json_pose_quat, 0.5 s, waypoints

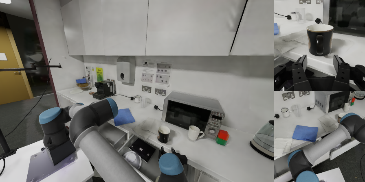R 716 336 64, -44 87 -24, 89 45 0, 51. Camera 774 -135 585, -51 80 -31, 84 55 3
{"arm": {"position": [0.716, 0.336, 0.064], "rotation": [0.524, -0.414, -0.671, -0.322], "gripper": 0.051}}

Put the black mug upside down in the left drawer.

{"arm": {"position": [0.687, 0.391, 0.054], "rotation": [0.525, -0.418, -0.667, -0.323], "gripper": 0.038}}
